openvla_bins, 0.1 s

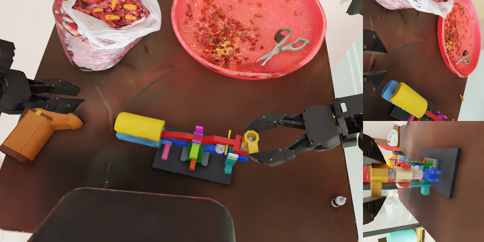R 157 50 679, -87 24 42, 3 89 -45, 56. L -261 -59 747, 68 2 74, 42 81 -41, 30. Camera 819, 0 -45 -89

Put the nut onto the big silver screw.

128 129 129 128 128 128 105 128 128 128 128 128 128 73
